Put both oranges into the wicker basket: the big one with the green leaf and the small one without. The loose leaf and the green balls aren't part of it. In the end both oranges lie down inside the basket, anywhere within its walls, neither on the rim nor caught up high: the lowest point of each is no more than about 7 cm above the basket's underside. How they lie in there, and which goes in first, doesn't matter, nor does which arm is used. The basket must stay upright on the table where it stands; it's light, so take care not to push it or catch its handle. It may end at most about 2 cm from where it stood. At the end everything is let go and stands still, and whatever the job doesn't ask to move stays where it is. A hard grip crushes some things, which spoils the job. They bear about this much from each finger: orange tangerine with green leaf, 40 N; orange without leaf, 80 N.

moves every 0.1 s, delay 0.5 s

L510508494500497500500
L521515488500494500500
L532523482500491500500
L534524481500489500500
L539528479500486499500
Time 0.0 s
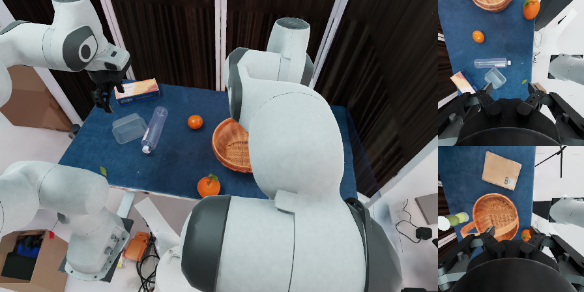C554 R540660382499600500480500402085e519573266 L419657405500600502480502402085e395574287

L544531476500483499500
L547534473500481500500
L548534474500479500500
L549535475500478500500
L548536475500477500500
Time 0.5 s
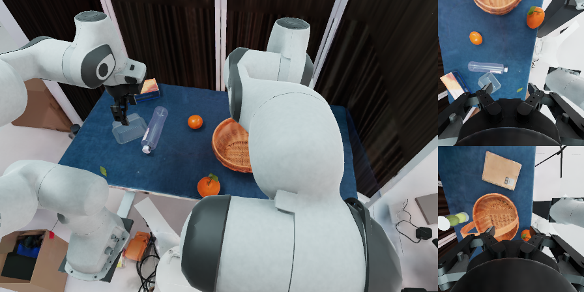C554 R540660382499600500480500402085e519573266 L431666398500600501495501400085e396575286

L548535474500478500500
L548535474500478500500
L547534475499479500500
L546533476499481500500
L539528481500485499500
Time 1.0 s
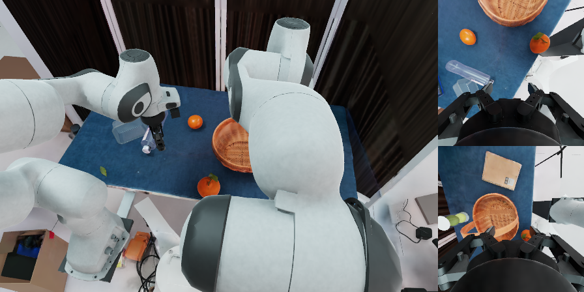C554 R540660382499600500480500402085e519573266 L455683384500600501533501406085e400573289

L535525483500488500500
L528522486500490500500
L526520488500492500500
L521517490500493500500
L518516490500495501500
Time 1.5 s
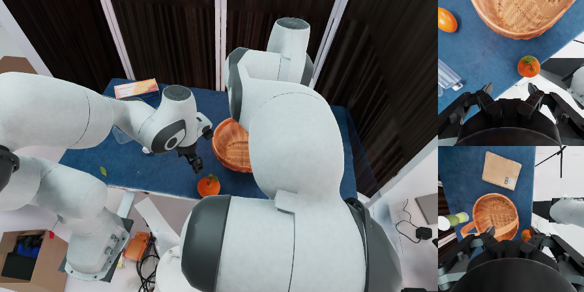C554 R540660382499600500480500402085e519573266 L478700371500600500565500424085e411569304

L512509495
L505503500
L499499502
hold
hold
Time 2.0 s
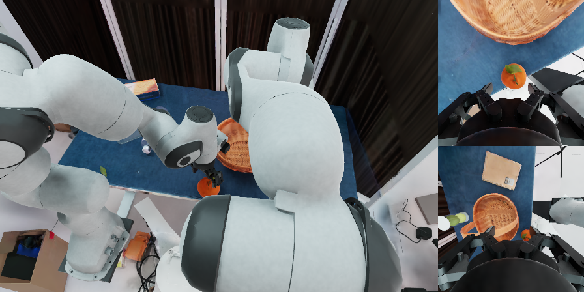C554 R540660382499600500480500402085e519573266 L491711364500600500577500436085e420567320

hold
hold
L499511499
L499523499500499499500
L501528500
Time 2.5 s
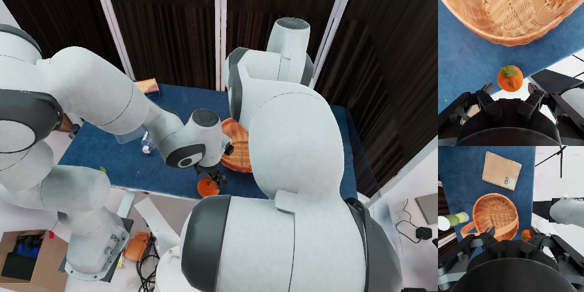C554 R540660382499600500480500402085e519573266 L493712363499600500577500437085e421568327

L501525502
L501517503
L504513499
L502511499
L501511501
L501509502
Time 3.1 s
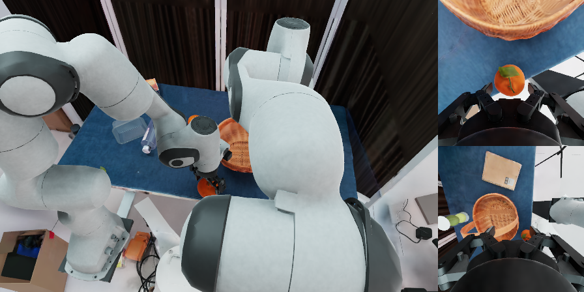C554 R540660382499600500480500402085e519573266 L492720362500600498578499437085e422570343

L502507500
L502503500501500500460
L502500500500500500460
L501499500500500500460
L501500500500500500460
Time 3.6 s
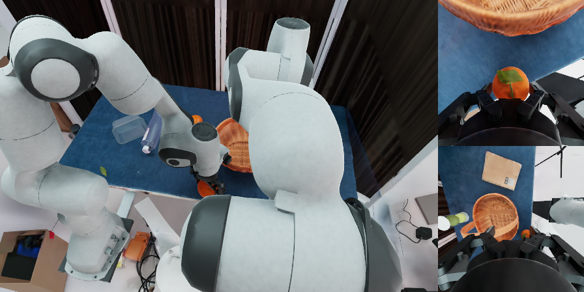C554 R540660382499600500480500402085e519573266 L492727363500600499578500437085e425574352

L500501500500500500460
L500501500500500500460
L500490500500500499460
L500480500
L497467503500498498490
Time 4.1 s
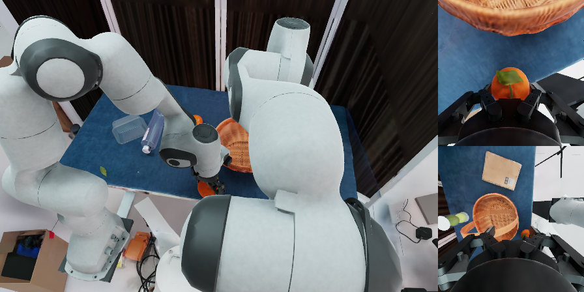C554 R540660382499600500480500402085e519573266 L493727363500600500578500437077e425574353

L494463504500496497490
L493458510499494495490
L492451517499492494490e490496394
L498444529498490491490e486500415
L506441538498489488490e484502440
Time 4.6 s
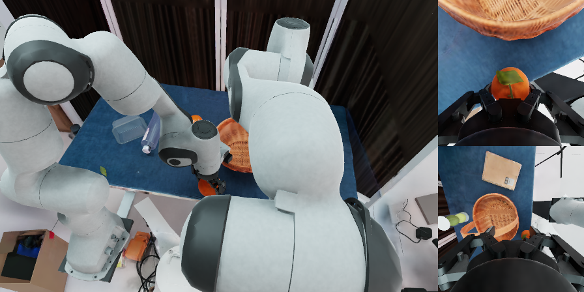C554 R540660382499600500480500402085e519573266 L493722363501600500578499438076e423572347

L516454545496489488490e493500489
L519477549496489491490
L527494551496489491490
L534498549497489491490
L540509538496490492490
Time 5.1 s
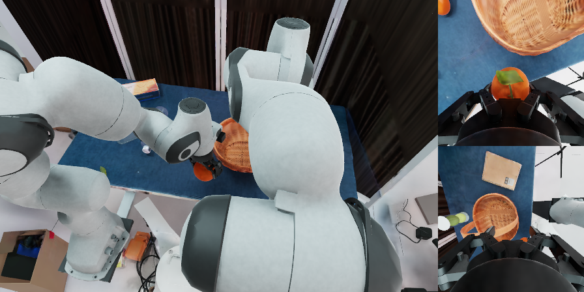C554 R540660382499600500480500402085e519573266 L491703372509600500585493448076e419568317

L542516535496490492490
L541525524497490493490
L540529515497491493490
L535530501498493494490
L530528497498494495490
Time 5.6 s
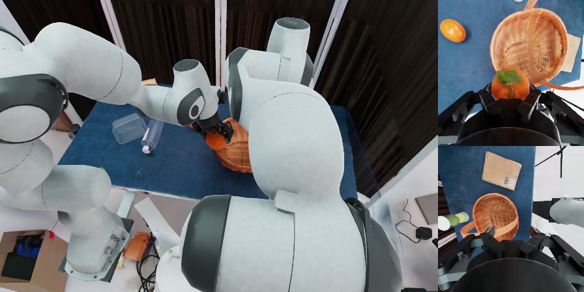C554 R540660382499600500480500402085e519573266 L504694396526596497591474468076e419568331

L522525494498495496490
L519522492498496497490
L514519492499496497490
L511516491500497498490
L510513492
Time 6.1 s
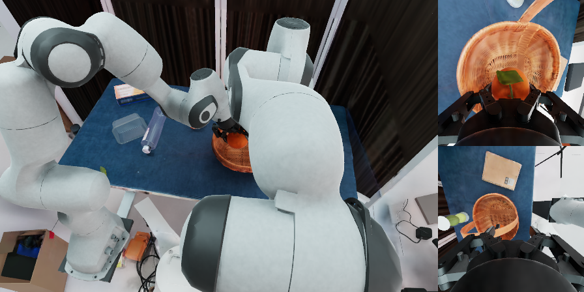C554 R540660382499600500480500402085e519573266 L523708404539592496591461485076e423579364

L508513495500498499490
L508512500
L507511501
L505506501500500499514
L503501502500500499509
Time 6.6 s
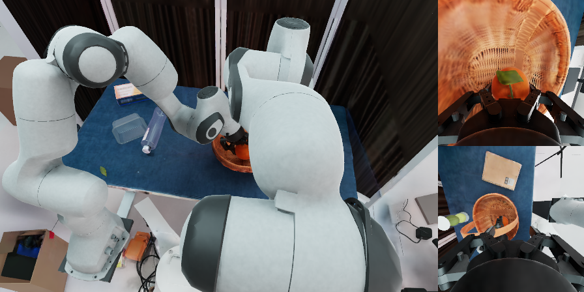C554 R540660382499600500480500402085e519573266 L531719399543590496590457492076e431587371

L501500502500500500509
hold
hold
hold
hold
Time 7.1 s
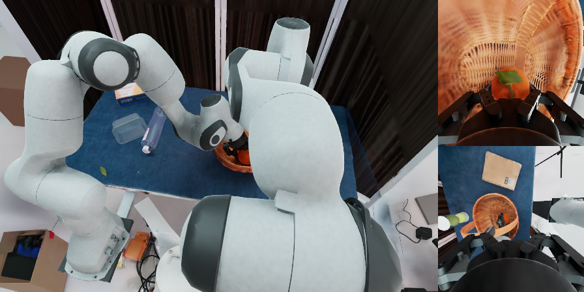C554 R540660382499600500480500402085e519573266 L533725398544590496590456494078e435591373

L494486501
L487473501
L481464512500499502500
L480467521499498504500
L478468528498496506500
L472464528497494507500
